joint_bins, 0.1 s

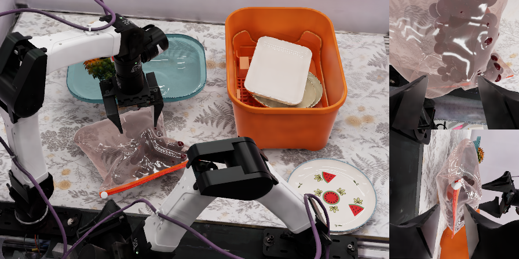R joints 112 122 64 12 70 -45, 5 129 72, 78 57 -26, 20 16 97, 36. L joints -39 96 79 -71 -3 -60, 215 104 127, 7 1 -100, 37 -93 2, 71. Camera -694 -139 1145, 66 8 -74, 12 -99 0

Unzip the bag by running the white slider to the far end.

125 130 126 139 125 120 101 128 128 128 128 128 128 202
